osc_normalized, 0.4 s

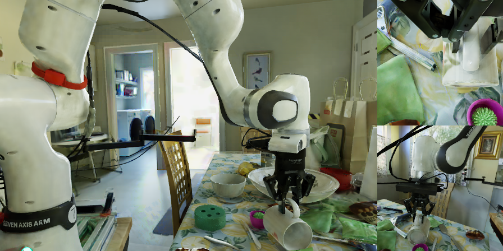R 567 102 95, 2 6 -100, -99 -11 -2, 30. Camera 269 -479 375, 7 99 -9, 100 -7 -3

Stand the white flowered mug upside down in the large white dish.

[-0.002, 0.004, -0.002, -0.457, -0.036, 0.002, 0.30]
